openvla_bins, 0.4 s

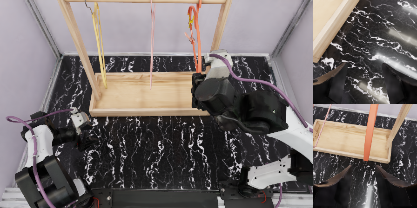R 128 -46 684, -19 -58 79, 98 -17 11, 41. L -247 115 924, 77 -15 62, 50 74 -45, 64. Camera 960, -1 -53 -85

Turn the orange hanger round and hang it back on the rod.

127 106 142 126 143 145 110 128 128 128 128 128 128 191
